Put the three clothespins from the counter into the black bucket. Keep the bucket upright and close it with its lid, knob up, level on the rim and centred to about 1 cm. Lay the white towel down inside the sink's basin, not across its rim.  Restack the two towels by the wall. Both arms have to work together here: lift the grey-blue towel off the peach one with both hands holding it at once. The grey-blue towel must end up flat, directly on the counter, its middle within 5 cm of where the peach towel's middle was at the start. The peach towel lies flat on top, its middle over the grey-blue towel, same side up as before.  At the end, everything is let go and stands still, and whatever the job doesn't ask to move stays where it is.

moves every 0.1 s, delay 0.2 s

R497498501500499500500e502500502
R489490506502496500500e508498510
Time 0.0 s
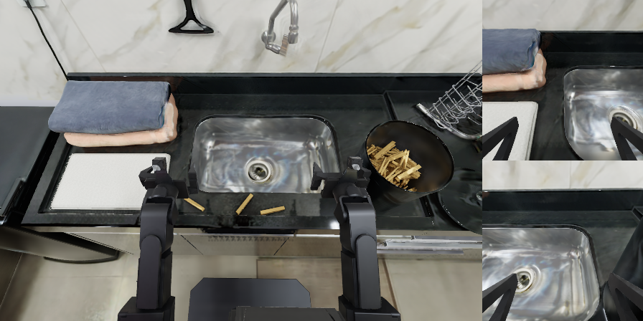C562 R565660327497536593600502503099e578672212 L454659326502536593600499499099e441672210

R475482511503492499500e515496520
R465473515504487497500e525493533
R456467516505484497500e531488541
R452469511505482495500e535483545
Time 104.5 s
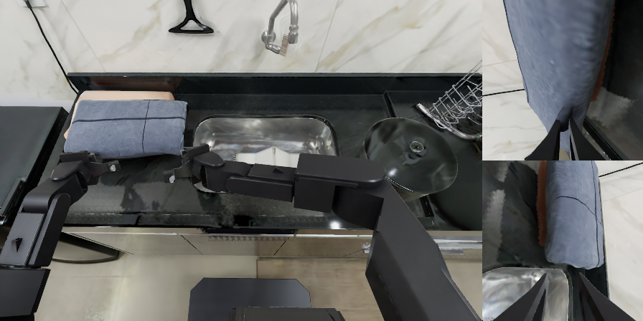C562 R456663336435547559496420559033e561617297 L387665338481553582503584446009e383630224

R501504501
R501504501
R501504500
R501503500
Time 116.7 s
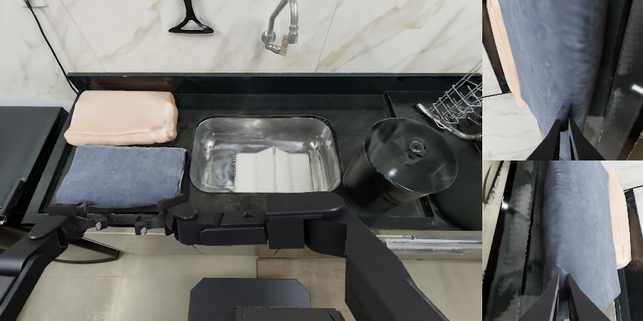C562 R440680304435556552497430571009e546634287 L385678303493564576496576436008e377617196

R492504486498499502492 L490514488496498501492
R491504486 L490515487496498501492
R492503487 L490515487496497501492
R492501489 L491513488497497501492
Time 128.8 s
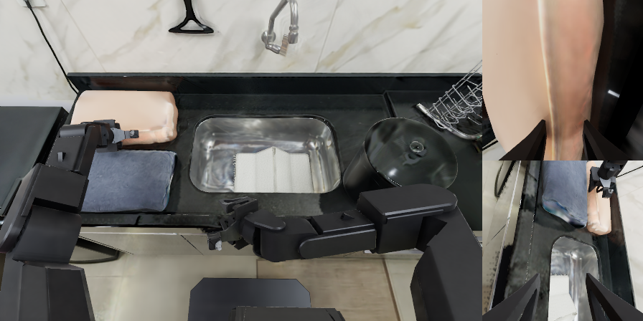C562 R488655292434556550497432573049e595623287 L393684366496584555507555417036e398618270

hold
L499501499500500500464
L499500499500500500464
L499501499500500500474
L499501499500500500474
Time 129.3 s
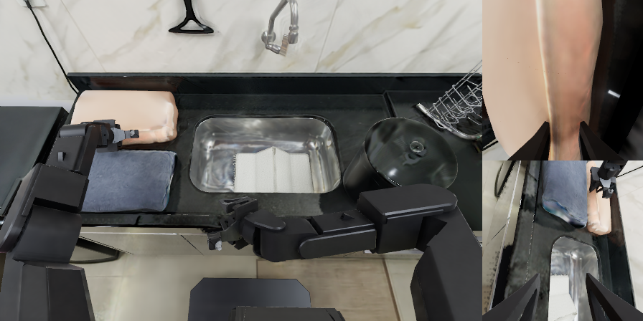C562 R488655292434556550497432573049e595623287 L393684366496584555507555417027e398618270

L499501499500500500474
hold
hold
hold
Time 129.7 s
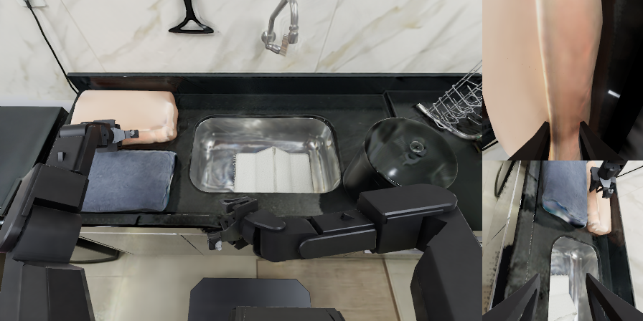C562 R488655292434556550497432573049e595623287 L393684366496584555507555417027e398618270

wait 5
L500497499500500500514
L500495497
L503493497
L501492495500500500493
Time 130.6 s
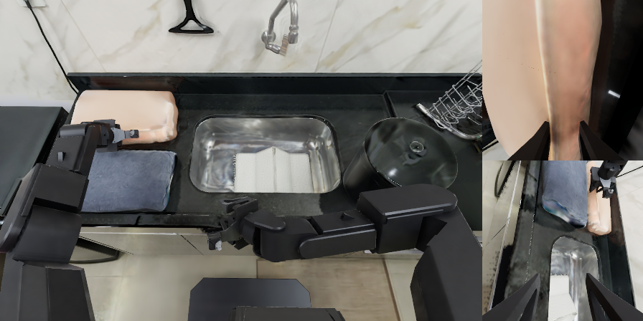C562 R488655292434556550497432573049e595623287 L393684366496584555506555417032e398618270

L498497495500499499461
L499500497500500499465
L500500500500500500484
L500500500500500500492
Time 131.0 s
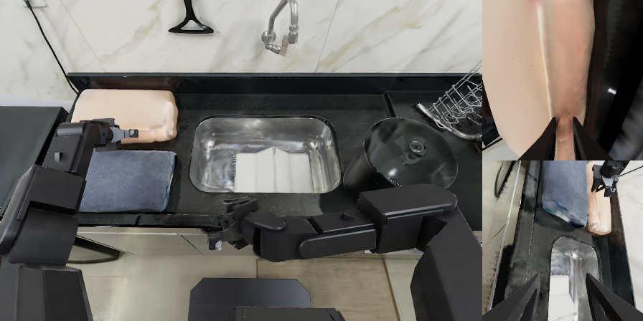C562 R488655292434556550497432573049e595623287 L393681365496584554506554416017e397618269

L501500500500500500492
L501501500500500499492
L501500500
L500496500
L500491499
L500481499
L500471500
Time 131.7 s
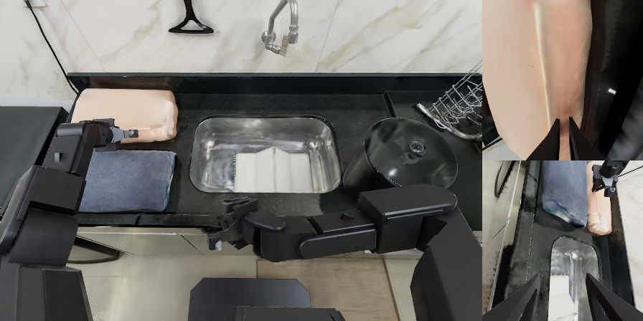C562 R488655292434556550497432573049e595623287 L393682365496584554506554416009e396618268

L499462500
L498453502
L498444502505501500492
L498442500506501500492
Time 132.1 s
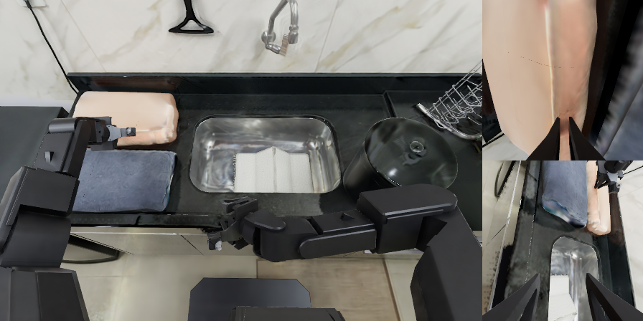C562 R488655292434556550497432573049e595623287 L394675362496586551506551414009e394616266

L498443494506501501492
L499442490507501500492
L500450480507502500492
L500463471507502501492
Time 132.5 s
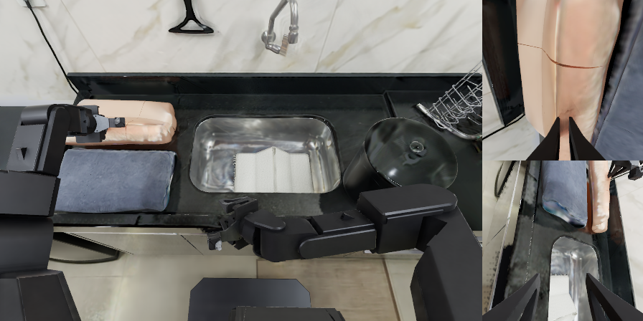C562 R488655292434556550497432573049e595623287 L394658359496585552505553415009e389614261

L501484464505502501492
L502492463504502500492e482502459
L503492465504502501492e481495460
L498494464504502503492
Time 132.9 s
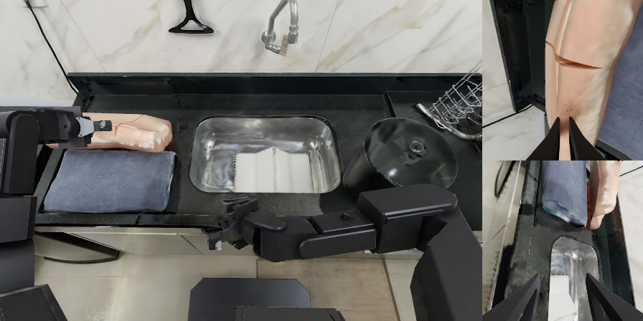C562 R488655292434556550497432573049e595623287 L394647347498582558505558418009e383616250

L500499464504502502492
L503502461503503501492
L503497476503502502492
L502498476502502502492
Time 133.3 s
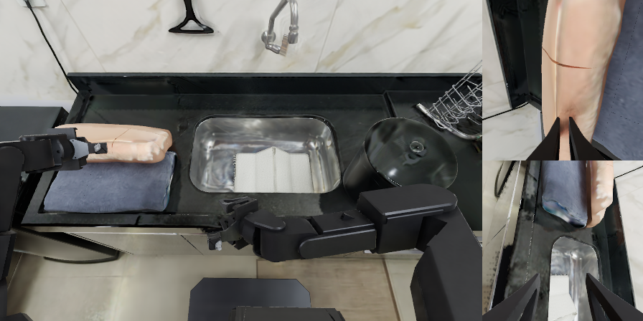C562 R488655292434556550497432573049e595623287 L395649333500579561504561421009e378615234

L503500473504501500492e491486467
L502508460e490481458
L501506473499502503492
L502503478
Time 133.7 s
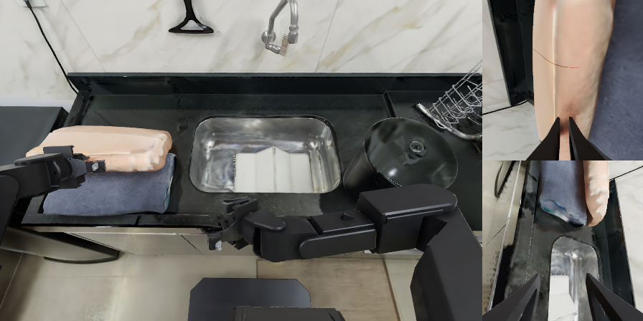C562 R488655292434556550497432573049e595623287 L396651322500577564504564423009e375613222

L502504476503501501492
L502515465
L503510476
L503503485
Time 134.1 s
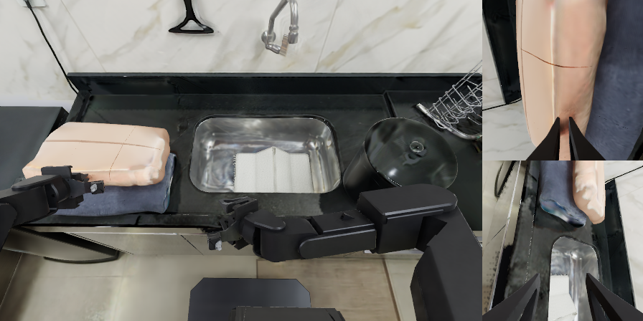C562 R488655292434556550497432573049e595623287 L396655312500577564503564423009e373609211

L502504487
L502509484
L502509487
L503505491
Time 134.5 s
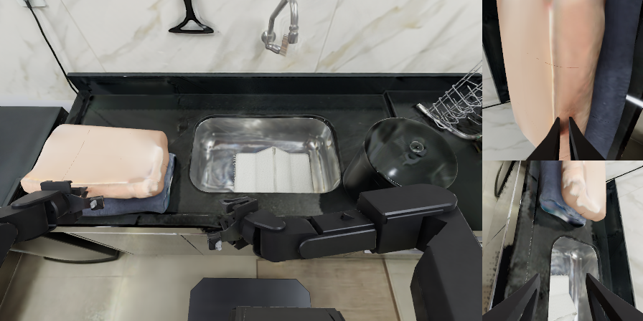C562 R488655292434556550497432573049e595623287 L396658305499577564501564423009e373608204

L502503492
L502503494
L502504494
L502504494
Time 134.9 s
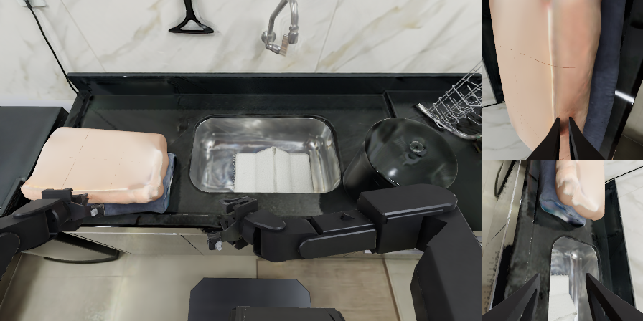C562 R488655292434556550497432573049e595623287 L396661302499577564501564423009e374609201

L502506491
L502506492
L503506493
L502504495
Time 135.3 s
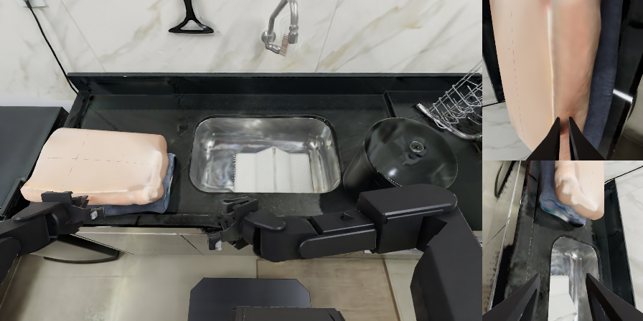C562 R488655292434556550497432573049e595623287 L396661301499576565501565424009e374610199

L503504496
L502504496
L503504496
L502504496
L502503497
hold
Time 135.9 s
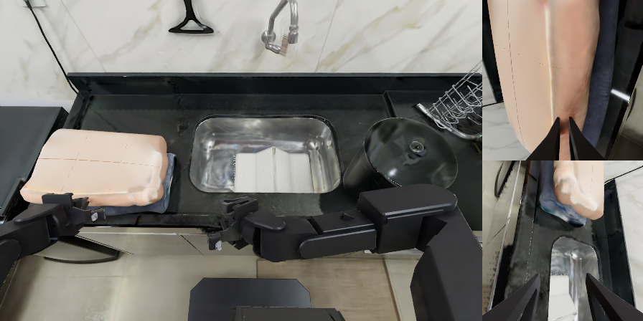C562 R488655292434556550497432573049e595623287 L396662300499576565501565424009e374610199

hold
hold
hold
L501500500500501500540
L501500500501500500540
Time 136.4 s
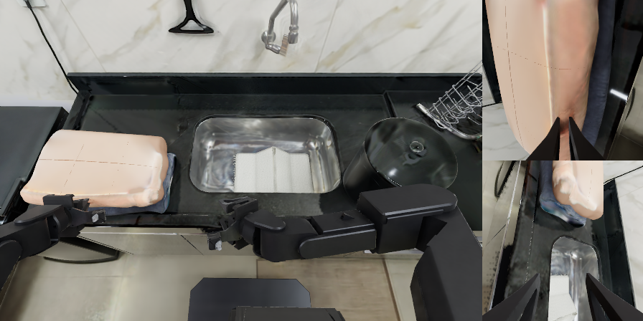C562 R488655292434556550497432573049e595623287 L396662299499577564501564423009e375610198

L499499501501500500533
L498498502501500500513
L497497502
L496497502
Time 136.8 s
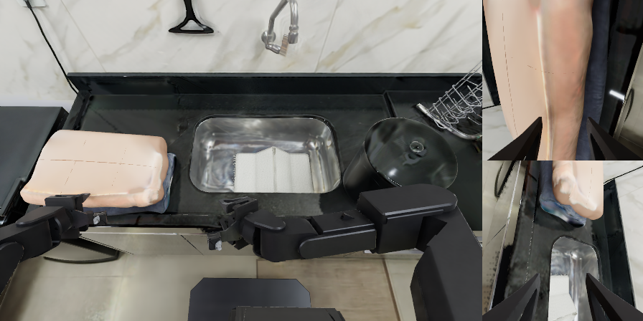C562 R488655292434556550497432573049e595623287 L397663299501577564501564423048e375610198

L497498502
hold
hold
hold
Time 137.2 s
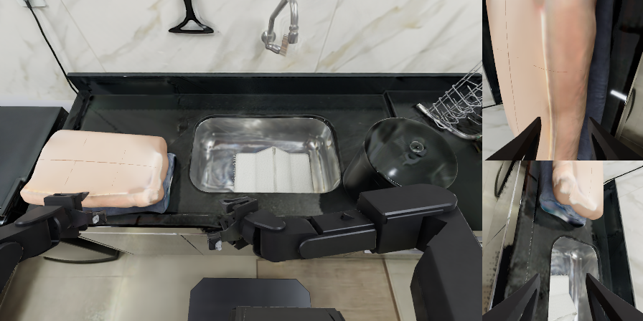C562 R488655292434556550497432573049e595623287 L397662299500576565501565424049e375610197

L500499498500499498500
L500499496500498497500
L500496490502495494500
L502495484503493490500
L503497481504491487540
L504495483505490485540
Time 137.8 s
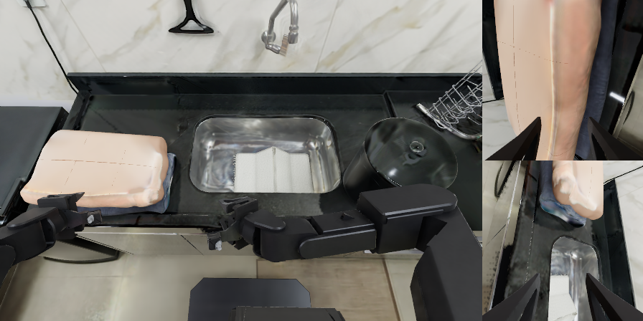C562 R488655292434556550497432573049e595623287 L395661297501575566508566425049e376612194

L502499488505490485536
L501504492505490485517
L501508496504489485507
L498512497504488485500
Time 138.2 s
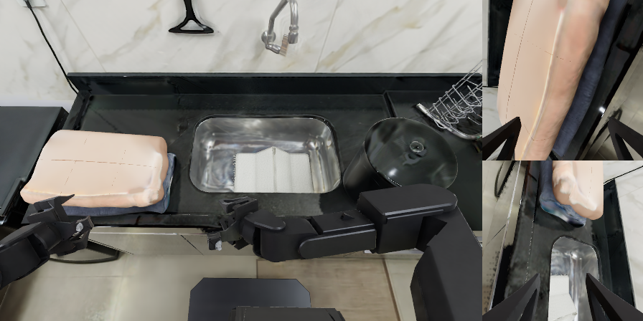C562 R488655292434556550497432573049e595623287 L396660291507570571531566432096e383619183

L497512499504488484500
L496511499504488484500
L495509502505488485500
L496508504506488484500
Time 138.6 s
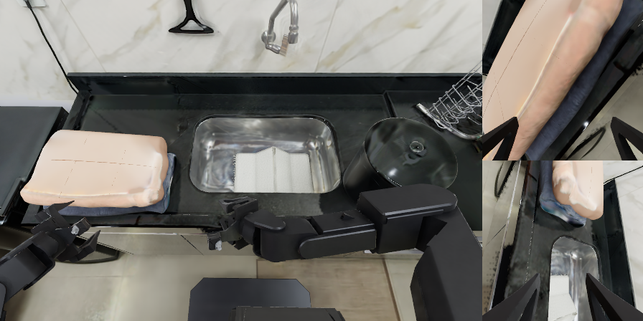C562 R488655292434556550497432573049e595623287 L397665289510565575554560441099e390628177

L497509503506488484500
L497509503506488484500
L497509503506488484500
L497509503505488484500
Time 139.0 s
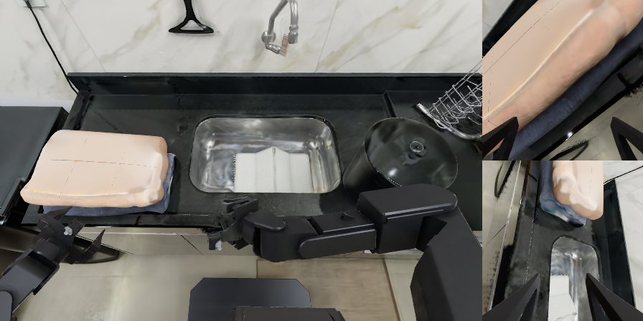C562 R488655292434556550497432573049e595623287 L397668289511559580572551453099e397635174

L497509503505488485500
L497509504506488485500
L498510504506488484500
L497512504505488484500
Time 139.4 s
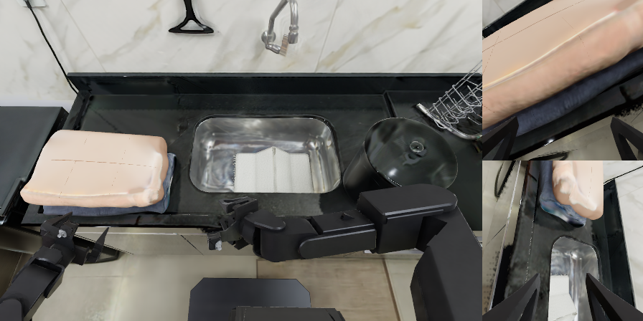C562 R488655292434556550497432573049e595623287 L396672288509550586589535470099e406643172

L498515507505489485500
L498517508505491487500
L500513508504493489500
L501512507503495491500
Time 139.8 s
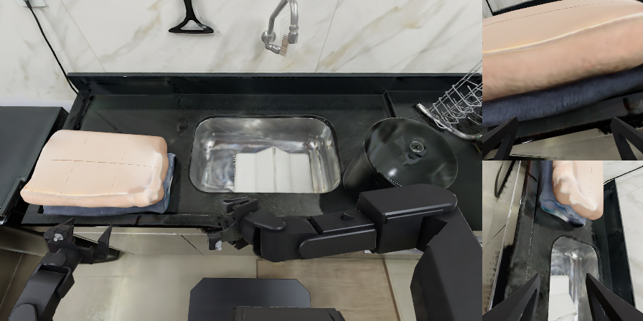C562 R488655292434556550497432573049e595623287 L395677289505543590597518486099e415650172

L502509508503496493500
L501509508502496493500
L503508508502497494500
L503508508502497495500
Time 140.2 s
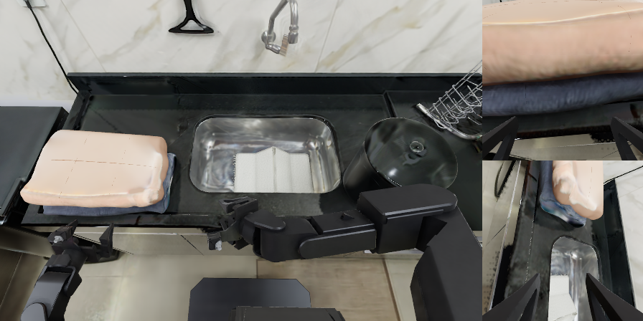C562 R488655292434556550497432573049e595623287 L394681290502540592599509494099e419653174

L505508508502498494500
L506509508502498494500
L505505507502499496500
L505503506501500497500
